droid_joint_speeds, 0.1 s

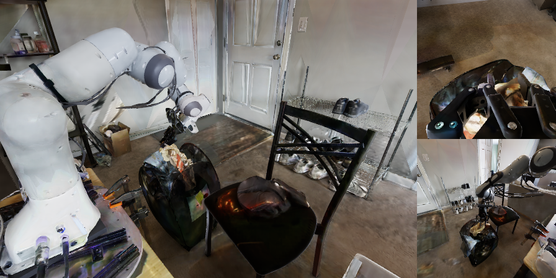R joints 6 66 19 -75 19 109 33, 510 341 -67, -60 41 -68, 46 88 13, 40. Camera -16 -573 483, 61 64 -46, 71 -70 -2

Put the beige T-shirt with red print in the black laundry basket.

[0.05, 0.18, -0.04, 0.20, -0.07, 0.01, -0.07, 0.85]
